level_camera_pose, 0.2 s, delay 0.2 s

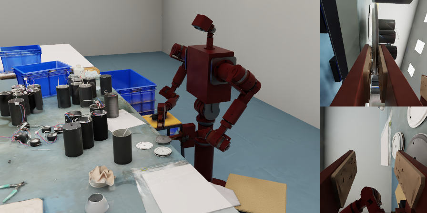R 0 750 1780, -7 1 -100, -1 100 1, 36. L 67 827 1727, -96 1 -29, 1 -100 -5, 5. Camera 843, 0 34 94, 100 0 0
R500687695493501400499600501036 L517707682404501471501400495005

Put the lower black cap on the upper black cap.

R500687695494501400500600501036 L515701681405501470509405470000
